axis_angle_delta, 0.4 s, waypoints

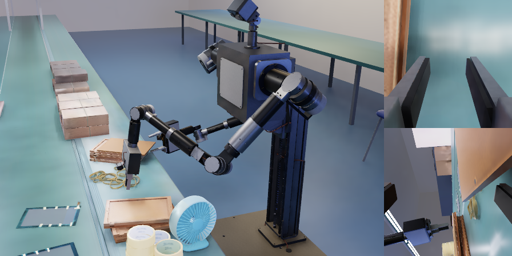R 428 -312 84, 93 35 -5, -7 5 -100, 70. L 640 102 97, 16 0 -99, -6 -100 -1, 25. Base. Head 0 49. Camera 934 1629 894, -33 -88 -34, -94 35 0

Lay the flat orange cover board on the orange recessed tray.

right position: -0.6 1.0 0.9; rotation: -0.91 -0.37 0.20 0.2; gripper: 6.9
left position: 0.0 0.0 0.0; gripper: 2.5
head: 0.0 -0.1
